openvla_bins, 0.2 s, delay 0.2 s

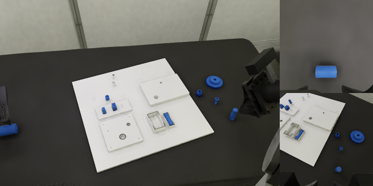R 303 44 741, -49 10 87, 72 -52 46, 31. L -421 94 761, -10 21 97, 97 -17 14, 70. Camera 711, -1 -66 -75

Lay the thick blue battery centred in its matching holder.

128 128 128 128 128 128 107 127 129 140 130 127 128 245
